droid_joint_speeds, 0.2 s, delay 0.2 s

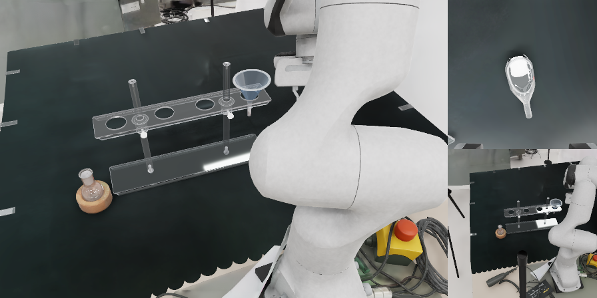R joints -26 31 -2 -112 -5 110 54, 423 -241 117, -53 17 -83, -50 -85 15, 55. Camera -252 267 730, 67 -25 -70, -35 -94 0

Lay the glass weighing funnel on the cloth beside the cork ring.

[-0.06, 0.20, 0.04, 0.09, -0.02, 0.08, -0.25, 0.17]
